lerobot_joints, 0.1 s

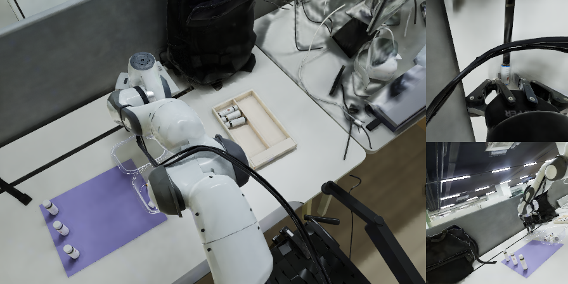R joints -13 71 2 -55 3 139 -104, 814 -161 17, 23 0 -97, -97 3 -23, 36. Camera 37 102 1117, 41 -30 -86, -59 -81 0
{"j1.pos": -12.9, "j2.pos": 71.4, "j3.pos": 2.2, "j4.pos": -54.9, "j5.pos": 3.0, "j6.pos": 139.5, "j7.pos": -103.6, "grip.pos": 44}

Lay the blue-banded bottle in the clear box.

{"j1.pos": -12.5, "j2.pos": 74.6, "j3.pos": 2.0, "j4.pos": -50.1, "j5.pos": 2.7, "j6.pos": 138.2, "j7.pos": -103.6, "grip.pos": 43}
